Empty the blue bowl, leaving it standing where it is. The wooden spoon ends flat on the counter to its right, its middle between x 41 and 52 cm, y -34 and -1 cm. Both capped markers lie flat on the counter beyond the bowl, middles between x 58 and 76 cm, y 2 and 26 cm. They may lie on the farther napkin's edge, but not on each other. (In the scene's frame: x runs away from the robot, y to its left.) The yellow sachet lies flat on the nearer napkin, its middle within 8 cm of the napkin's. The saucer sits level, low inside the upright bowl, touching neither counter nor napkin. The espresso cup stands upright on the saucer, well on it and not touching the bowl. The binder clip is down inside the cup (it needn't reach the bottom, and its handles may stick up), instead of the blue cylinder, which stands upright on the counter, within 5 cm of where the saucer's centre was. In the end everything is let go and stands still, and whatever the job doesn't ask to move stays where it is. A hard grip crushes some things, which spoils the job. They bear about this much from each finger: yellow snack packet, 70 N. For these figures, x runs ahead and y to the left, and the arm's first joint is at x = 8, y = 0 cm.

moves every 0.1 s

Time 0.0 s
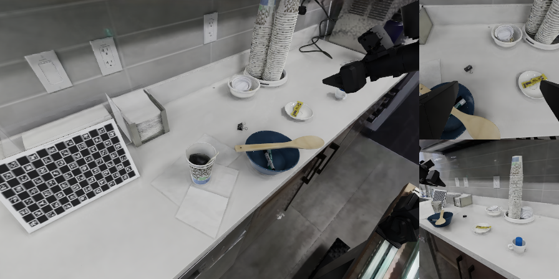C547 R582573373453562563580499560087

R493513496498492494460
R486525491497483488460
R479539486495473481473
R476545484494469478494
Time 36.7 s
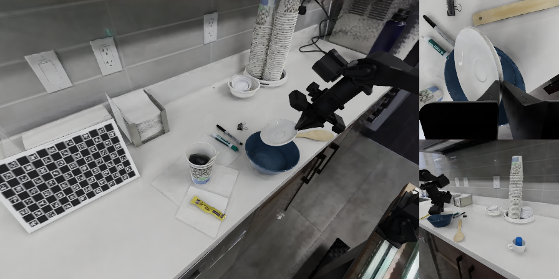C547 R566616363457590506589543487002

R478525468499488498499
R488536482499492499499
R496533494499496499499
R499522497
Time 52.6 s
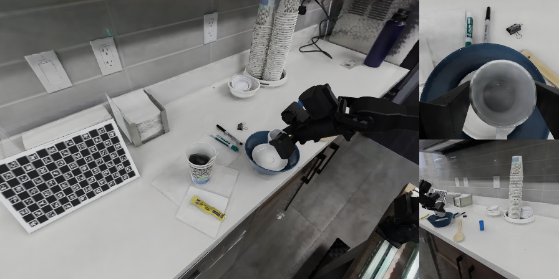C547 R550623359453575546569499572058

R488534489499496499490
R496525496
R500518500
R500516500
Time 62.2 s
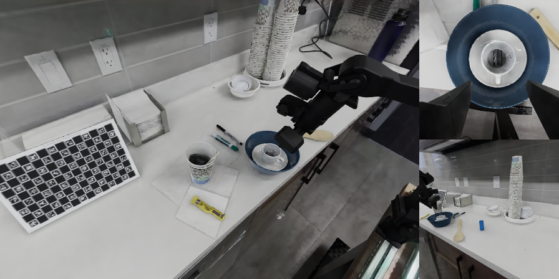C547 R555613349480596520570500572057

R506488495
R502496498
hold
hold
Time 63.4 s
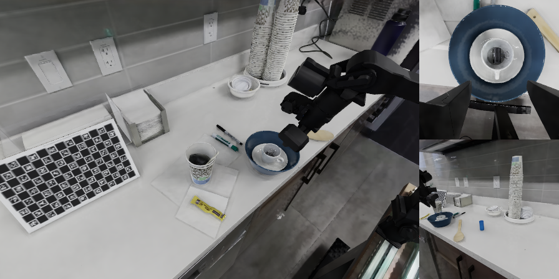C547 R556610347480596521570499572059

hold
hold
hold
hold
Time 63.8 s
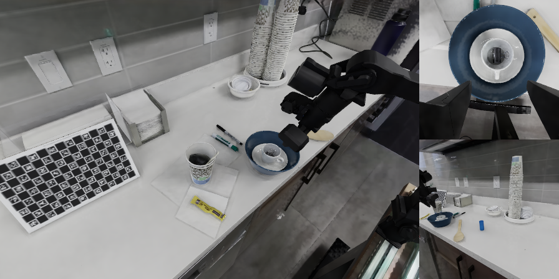C547 R556610347480596521570499572059

done
